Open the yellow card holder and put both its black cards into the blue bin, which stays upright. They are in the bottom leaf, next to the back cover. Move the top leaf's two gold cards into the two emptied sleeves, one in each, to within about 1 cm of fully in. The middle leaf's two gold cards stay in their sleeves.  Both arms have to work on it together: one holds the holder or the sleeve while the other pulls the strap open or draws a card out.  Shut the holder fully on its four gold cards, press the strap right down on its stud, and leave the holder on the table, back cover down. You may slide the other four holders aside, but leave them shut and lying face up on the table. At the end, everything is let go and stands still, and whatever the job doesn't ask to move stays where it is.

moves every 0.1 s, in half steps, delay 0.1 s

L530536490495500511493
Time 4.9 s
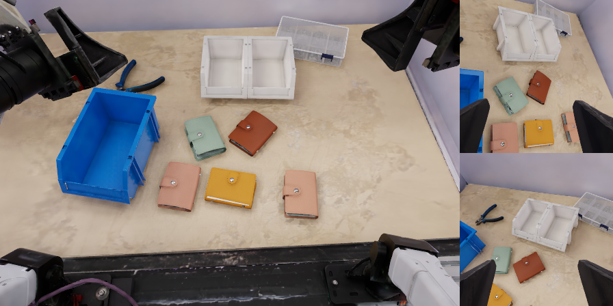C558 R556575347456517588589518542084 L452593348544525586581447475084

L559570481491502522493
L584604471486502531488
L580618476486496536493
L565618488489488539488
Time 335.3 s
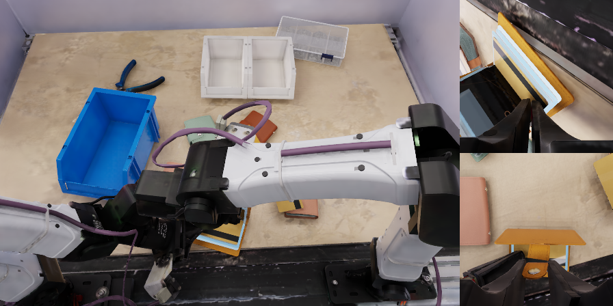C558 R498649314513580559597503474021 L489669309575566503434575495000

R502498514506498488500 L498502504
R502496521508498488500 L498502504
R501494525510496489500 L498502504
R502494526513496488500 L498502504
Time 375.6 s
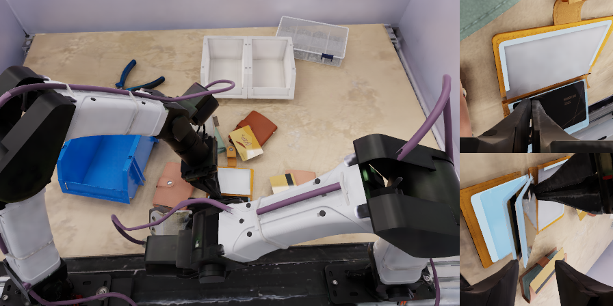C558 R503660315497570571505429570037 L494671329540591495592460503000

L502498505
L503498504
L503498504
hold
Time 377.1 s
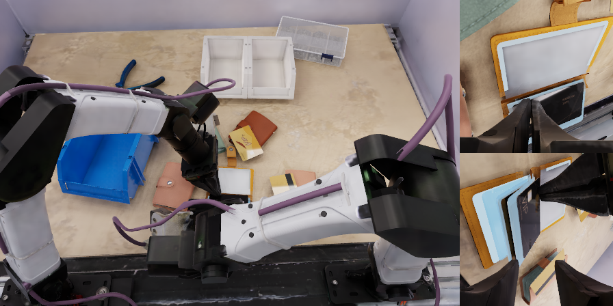C558 R503661315496570571505429570037 L494671329540592495592460502000

R502504501484500501500
R501506503470500502500
R502508505458498503500
R500508509453498505500
R497512505448496505500
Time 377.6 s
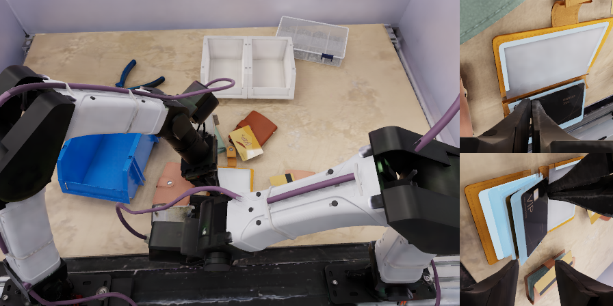C558 R504661315495579562507439579037 L494671330540592495592460503000

R494516499448492505500
R489514499445492506500
R486510497446492508500
R481504497453492509500
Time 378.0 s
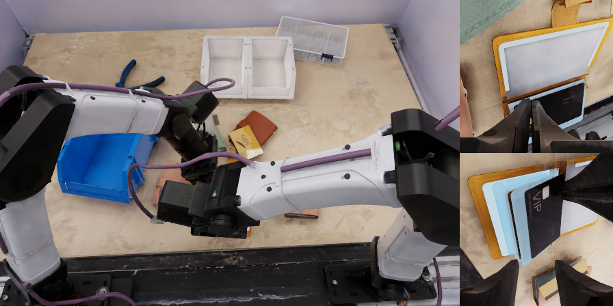C558 R506664315495591541509460591037 L494671330540592495592460503000

R479502498461492511500
R478504495473490509500
R480506499483492507500
R481502502491494504500
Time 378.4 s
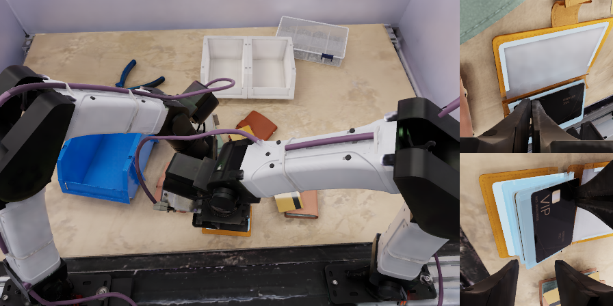C558 R506666315492597524509477597037 L494671330540592495592460503000

R482500504495496504500
R483500507
R484500510
R484500510
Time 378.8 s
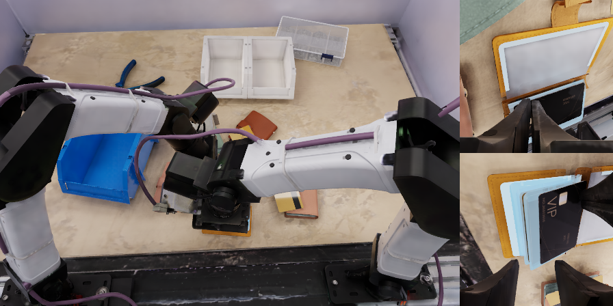C558 R506666314491597522508479597037 L494671330540592495592460503000

R484500510
R484500510
R485500508
R491504504
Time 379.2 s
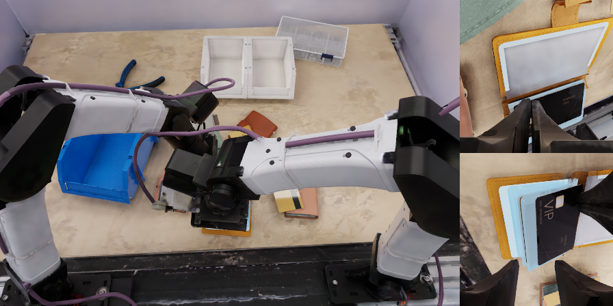C558 R504666315490597521507479598037 L494671330540592495592460502000

R497504501
hold
hold
hold
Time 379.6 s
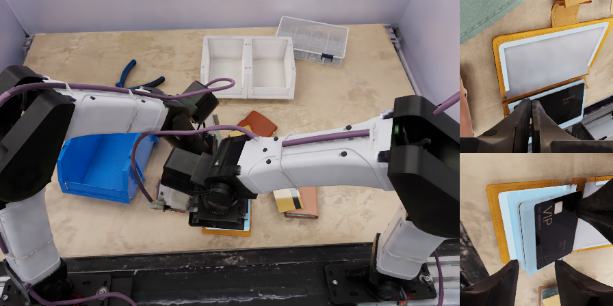C558 R503666315489597521507480598037 L494671330540592495592460502000

R501500503
R502500505
R502502505
R500504504
R498508504
R499510502
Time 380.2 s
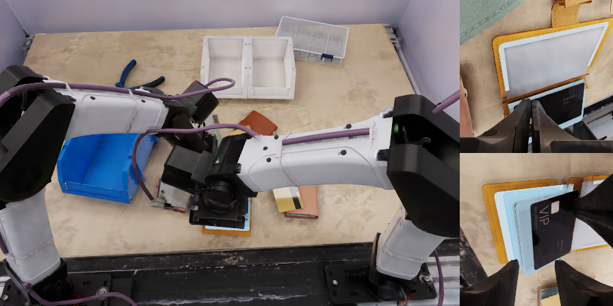C558 R504666316489597521507480598037 L494671330540592495592460502000

R501510503
R502510501
R504512500
R505514498
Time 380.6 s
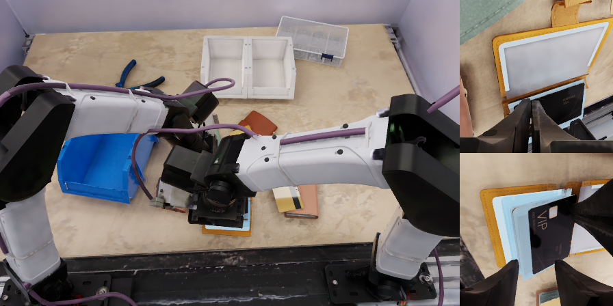C558 R503667317489597521508479598037 L494671330540592495592460502000

R506516496
R509516496
R509518496
R510518494
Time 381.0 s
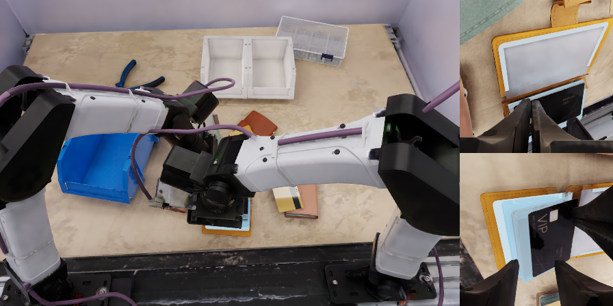C558 R502668317488597521507480598037 L494671330540592495592460502000

R510520494
R511522492
R513520493
R514518494
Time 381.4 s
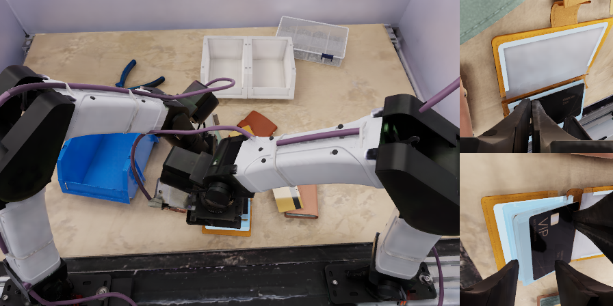C558 R502668317487597521508480598037 L494671330540592495592460502000

R517516493
R517514493
R518514491499500493500
R517512493499500493500
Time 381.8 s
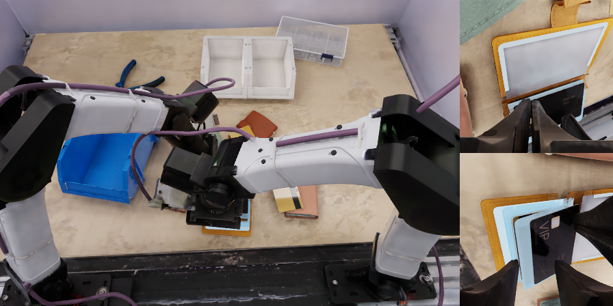C558 R502669317487597521508480598037 L494671330540591495592460502000

R513508496
R511506497
R507502499
R507502499
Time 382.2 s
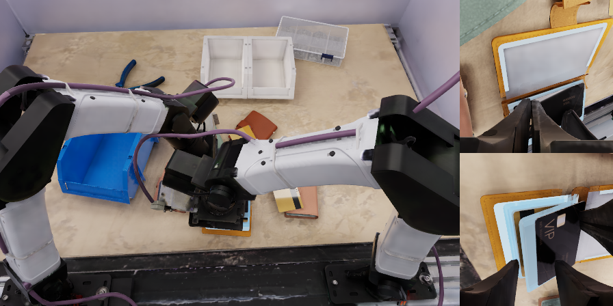C558 R503670316488597521507480598037 L494671330540591495592460503000

R505502498
R505502498
R505502498
R505502498
R504502497
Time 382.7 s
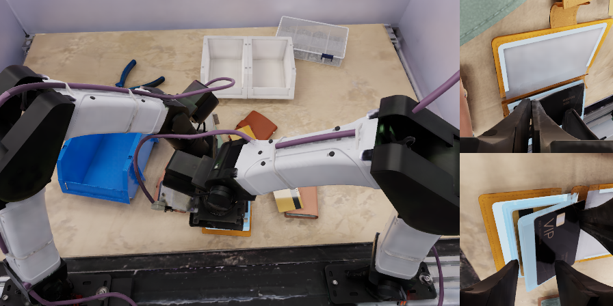C558 R503670317489597521507479598037 L494671330540591495592460502000

R504500497
hold
R501498498514500498500
R500496500529500497500
R499492502540502496500
R499490506546504499500
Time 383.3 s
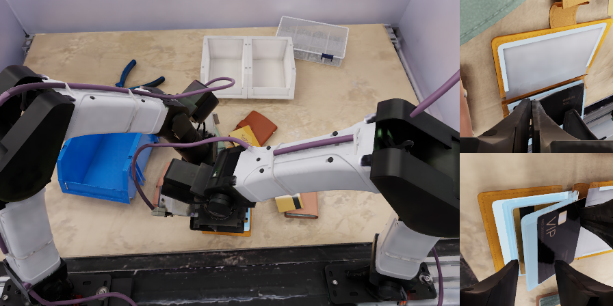C558 R504670316491595529504471596036 L494671330540591496592460502000

R499488511547506500500
R497482519551508501500
R487474525553508507500
R483468529552508509500
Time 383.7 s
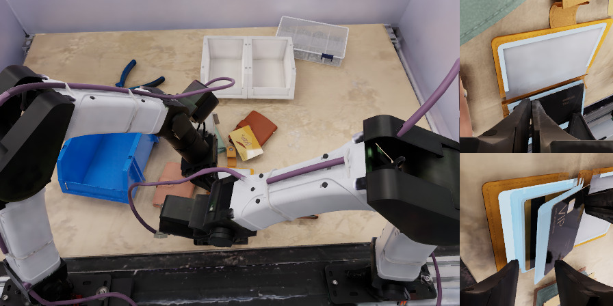C558 R506671315497588547500453588036 L494671330540591496592460502000

R482466531546508510500
R481464533541510512500
R481462533535508511500
R481458533532508512500
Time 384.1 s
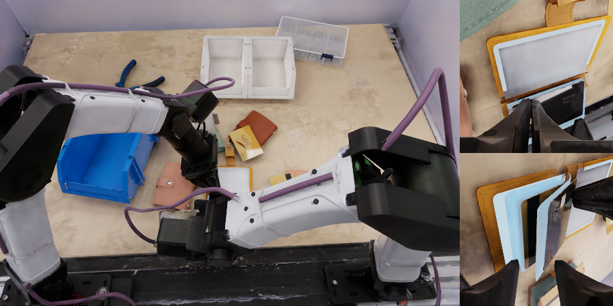C558 R506669316498580560499440580036 L494671330540591496592460502000

R482458531528506512500
R481458528523506512500
R480462526520506513500
R479464523518504514500
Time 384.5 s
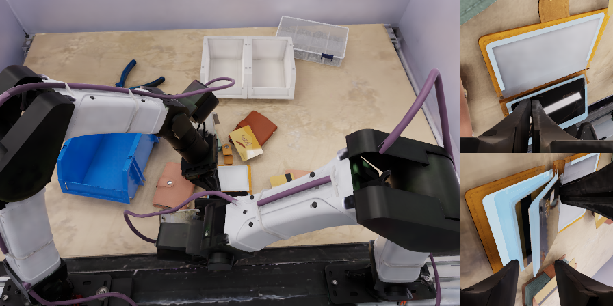C558 R507668317499576565499435576036 L494671330540591496592460502000

R477466522516504513500
R477468519514504512500
R477468519513504514500
R477468519513504514500
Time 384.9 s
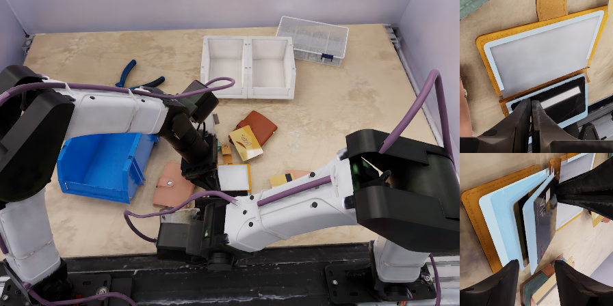C558 R507667318499575566499434575036 L494671330540591496592460502000

R477470518512504513500
R476474512509502514500
R478478509507502513500
R482486504503502511500
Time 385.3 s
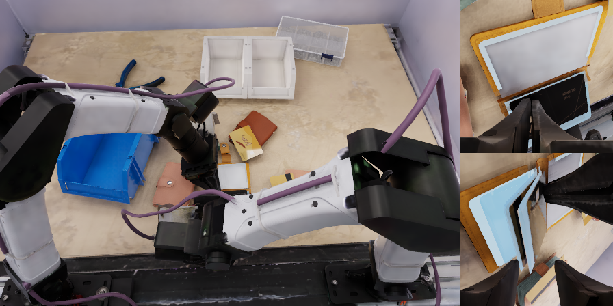C558 R506665319499572570500430572036 L494671330540591496592460502000

R483490503502500510500
R488496501500500509500
R497500496
R503502495
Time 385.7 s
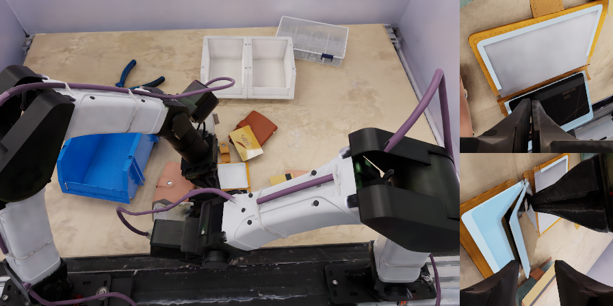C558 R503663320496569572504428569036 L494671330540591496592460502000

R508506493495500497500
R510508494494500495500
R510510494494500495500
R510510494494500495500
R509508496496500495500
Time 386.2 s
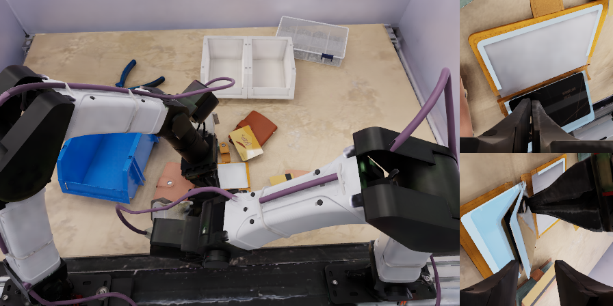C558 R503662320495569572506428569036 L494671330540591496592460502000

R507508495
R506506496
R505506498
R504504500
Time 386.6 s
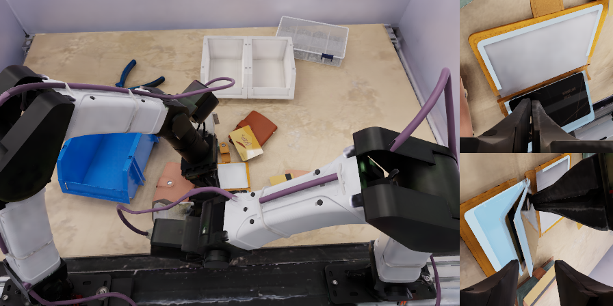C558 R503663320496570571505429570036 L494671330540591496592460502000

R503504499
R503502499
R502502501 L500502500
R502502501 L501502503
R502502501 L500502504
L499504506
R505500498494490499500 L500504509
R507498495488480501500 L500504509
R507494495477474502505 L499504511
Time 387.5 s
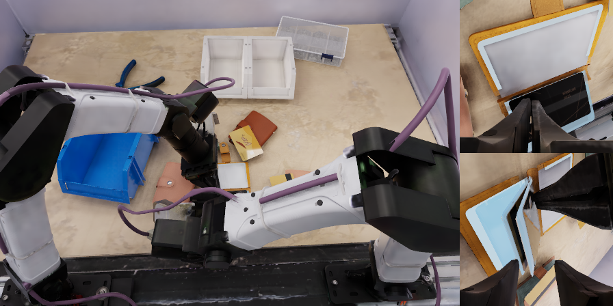C558 R505664319496571570503430571036 L494671330540591496592460503000

R495484497471470508505 L501504512
R483484503462476512505 L501504512
R485496503457480509500 L502504510
R485504503452484507500 L502504510
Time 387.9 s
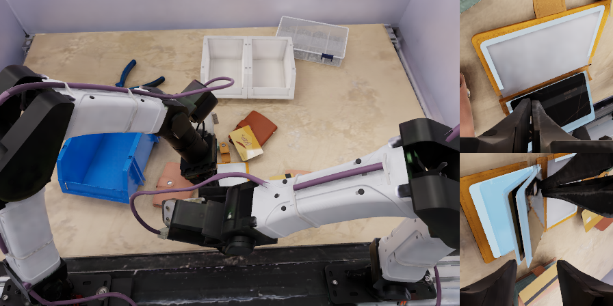C558 R507662320489580559498441580041 L493671330540592496592460503000

R484504501449484508500 L503504511
R480496499448484509500 L503504511
R474488498448484514505 L504502509
R474484498447484516506 L503500504
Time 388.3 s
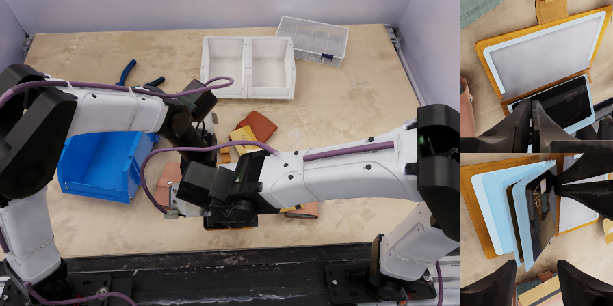C558 R509665321488592538498462592042 L493671331540592495592460503000

R475486496447484516505
R477488493461484511500 L504496502
R477492488474484507500 L504496502
R479498485485484503500 L504496502
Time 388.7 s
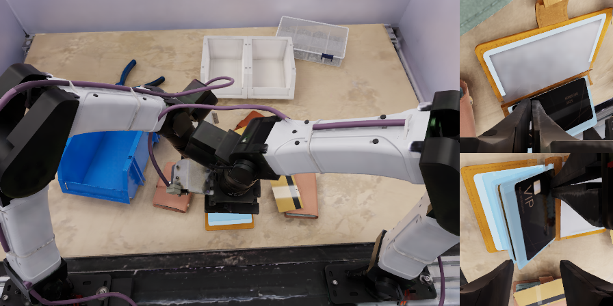C558 R508663323483597519500481598047 L493672331540592495592460503000

R480498487491486504500
R478496495495490504500
R479494498497490505500
R479494501498492504500
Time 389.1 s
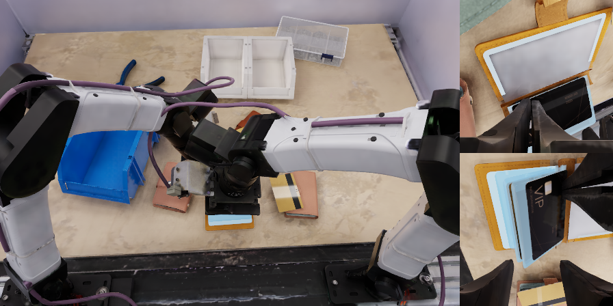C558 R508664321482597513497486599047 L493672331540592495592460503000

R487498500498494504500
R492500498
R498500499
hold
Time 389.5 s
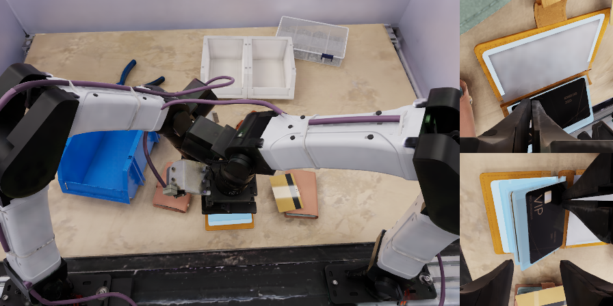C558 R506663321480597512494487599047 L493671331540592495592460503000

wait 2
R501500503
R499502506
R499504506
R499508506
R498510508
R498514508
R501516507
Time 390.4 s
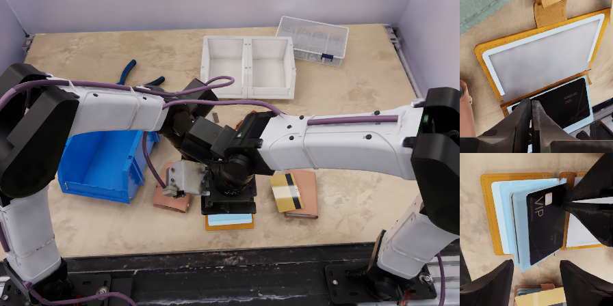C558 R506664321480597512493487599047 L493671331540592495592460503000

R502516505
R504518505
R505522503
R508526502
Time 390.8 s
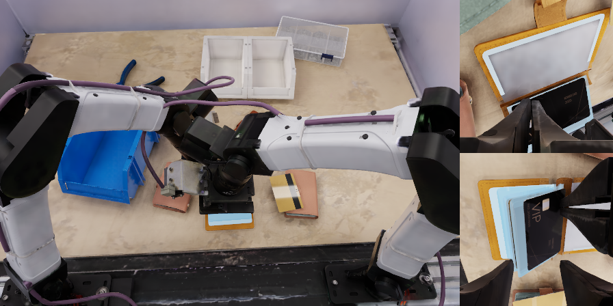C558 R504664322479597512493486599047 L493671331540592495592460503000

R511526501
R513526500
R513526502
R514526503
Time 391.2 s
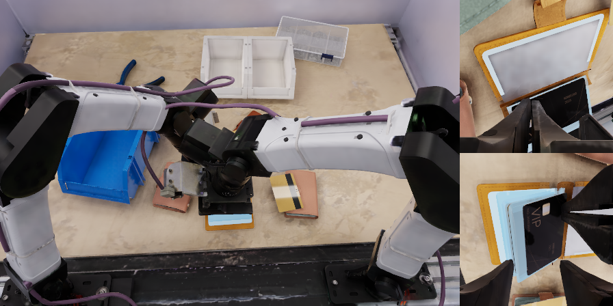C558 R504666322479597512493486599047 L493671331540592495592460503000

R514524503
R514520503
R514518503
R514516503
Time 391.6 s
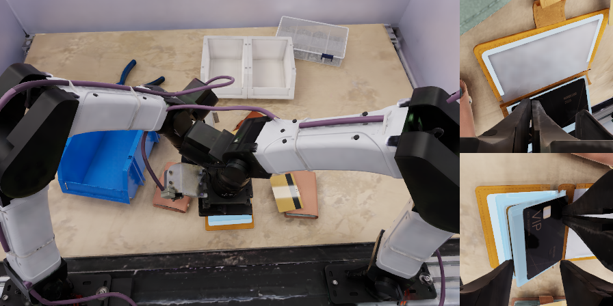C558 R504667322478597512493486599047 L494671331540592495592460503000

R515516501
R515516501
R513514500
R509510500
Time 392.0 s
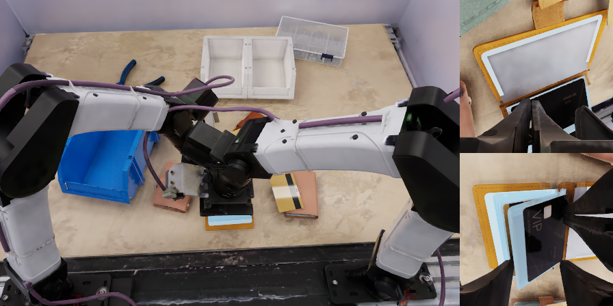C558 R505668323479597512493486599047 L494671332540591496592460502000

R504504500
hold
hold
L496502498
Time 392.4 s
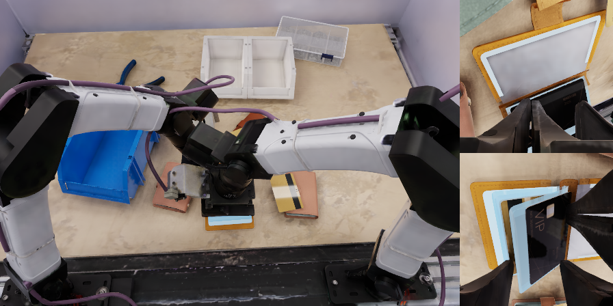C558 R505669323480597512494487599047 L494671332540591496591460502000

hold
L497502496
L497500496
L497502496
hold
L497502496
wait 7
R503496499516500499500
R502494501532500499500
R501490503546502499500
R490476506557502502500 L497502496
R488474510559508503495 L497504496
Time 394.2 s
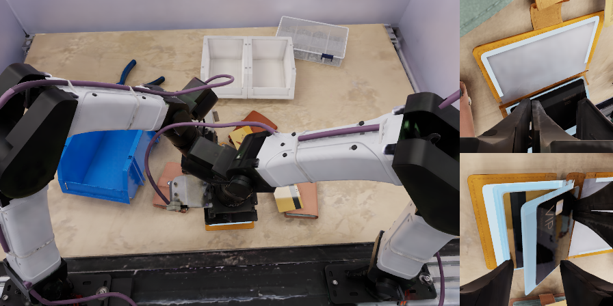C558 R507670322483596523490475596047 L494671332541591496591459502000

R489472512560512506495 L497502496
R488472514560514506493 L497502496
R487468516561516509500 L497502496
R487466516556516509491 L497502496
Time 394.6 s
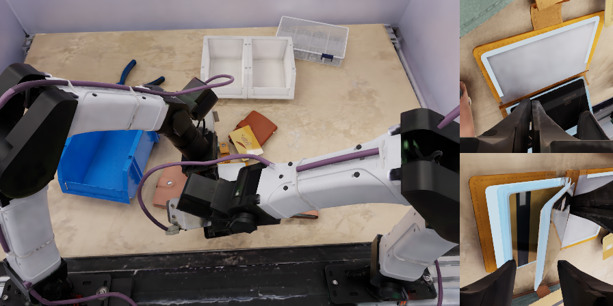C558 R507669321486588546486452587041 L494671332541591496591459502000

R486466515554516509493
R489470512542514510492
R492470512533512510500
R493474510521510511500
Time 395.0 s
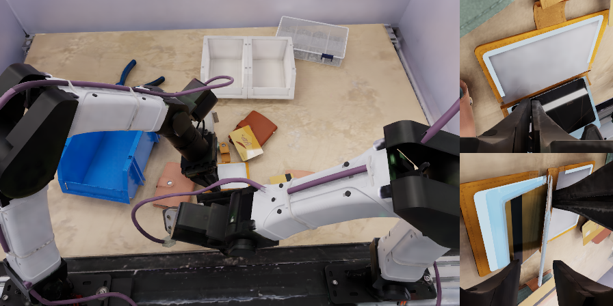C558 R506666322487577563488436576032 L493672332540591496591460503000

R491478509517510511500
R490482506512508511500
R489484503511506510500
R489486503509506509500
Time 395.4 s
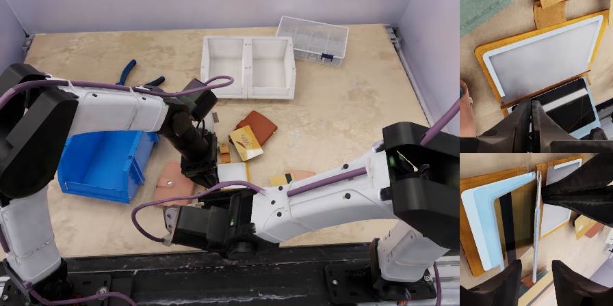C558 R507665323488574566490433573031 L493672332540591496591460503000

R489486503509504509500
R489488503507504508500
R490490502505502507500
R490492502504502506500
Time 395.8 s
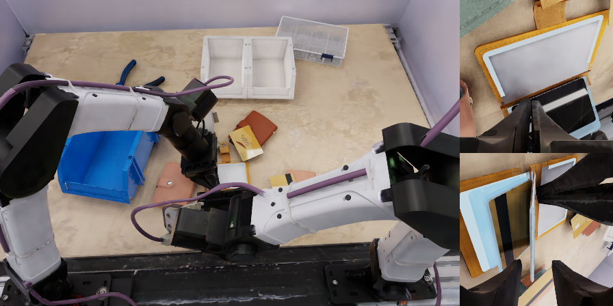C558 R506664323488572569492430571031 L493672332540591496591460503000

R493494501
R495496502
R496496500
R496498500
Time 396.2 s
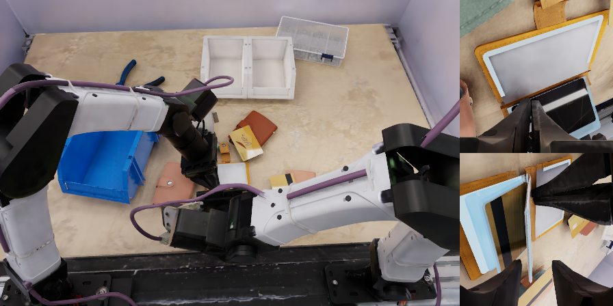C558 R506663323487570570494429570031 L493672332540591496591460503000

R497498501
hold
hold
hold
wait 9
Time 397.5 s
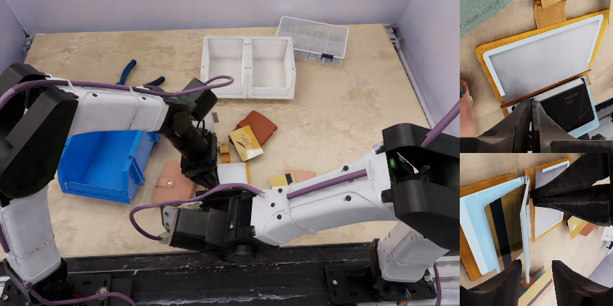C558 R505663323487570570494429570031 L493671332540591496592460503000

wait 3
R499500497
R500502496502500501495
R500502496503500499492
R501504494504500500493
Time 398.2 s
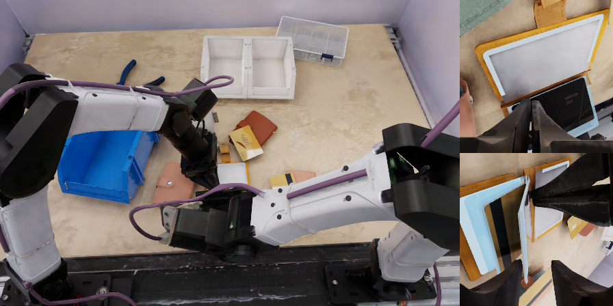C558 R505663323487570570494429570027 L493671332540591495592460503000

R501506494504500500493
R502506492507502499495
R505508494507502499493
R509510496508504497500
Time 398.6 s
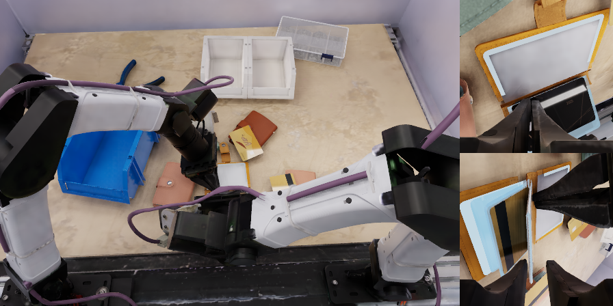C558 R504663322485570570494429570018 L493671332540591495592460503000

R511512497508504497493
R513514497510506498495
R513516497511506497494
R515518497511506497500
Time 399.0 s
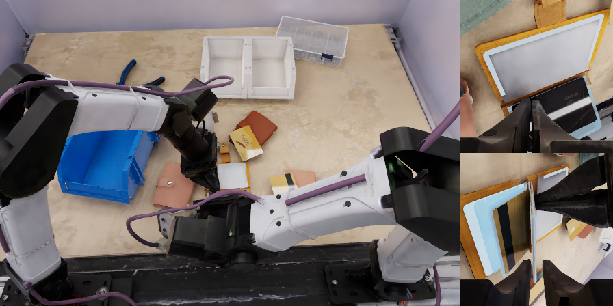C558 R503663321484568571494427568011 L493671332540591495592460503000

R517518497509506496500
R518514500506506496500
R518514500505504496493
R520514501505504496493
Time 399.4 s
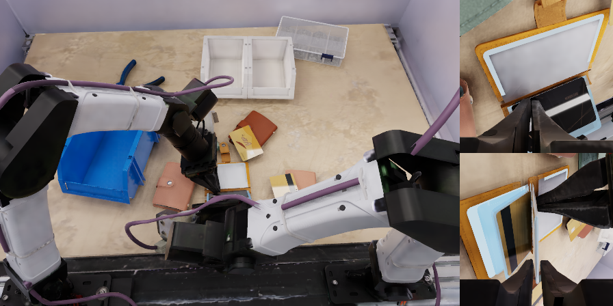C558 R503663321484567573495426567007 L493671332540591495592460503000

R520514501505504496494
R518514500505504496495
R518514500503504495495
R517512502501504494495
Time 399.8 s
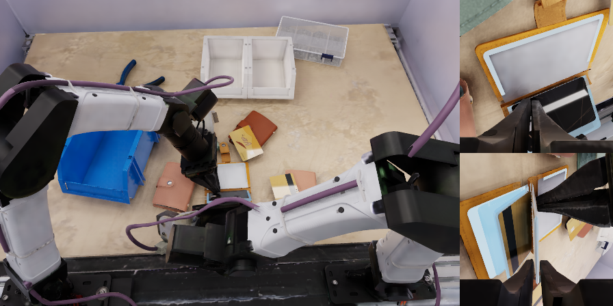C558 R503663321484565574495425566006 L493671332540591495592460503000

R517512502498502495495
R516510499496502494495
R516510499496502494495
R515510501496502494495
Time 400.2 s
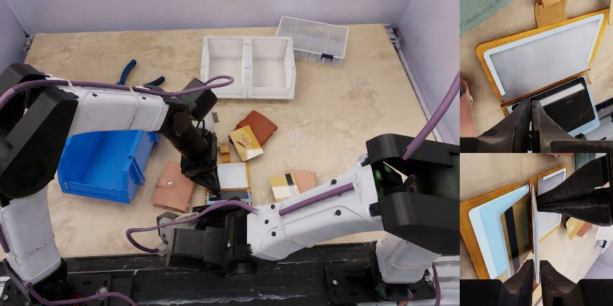C558 R503664320484564575496424564006 L493671332540591495592460503000

R515510501496502494495
R513508502496502494508
R511508501496500494500
R510506503494500495514
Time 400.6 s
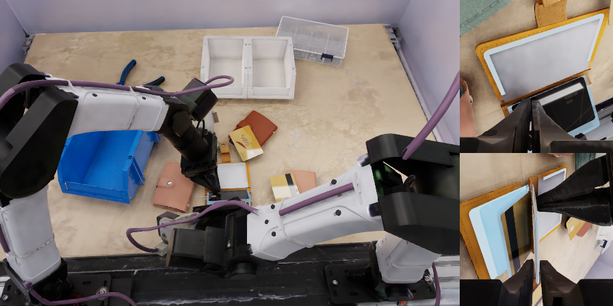C558 R503664320484564575496424564006 L493671332540591495592460503000

R510504503495500493500
R505502503494500495500
R492494498493498501493
R486494497494496504492
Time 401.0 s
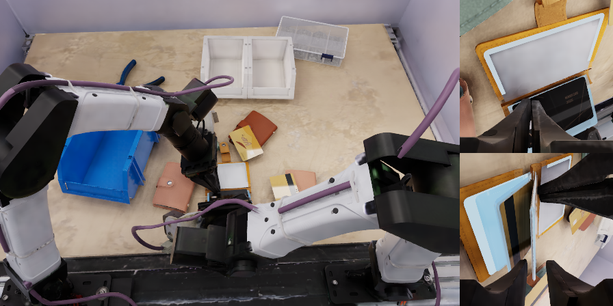C558 R507665321488565575494424565018 L493671332540591495592460503000

R484494496494496504494
R483494498495496504500
R484494496495496504500
R485492499495496504500
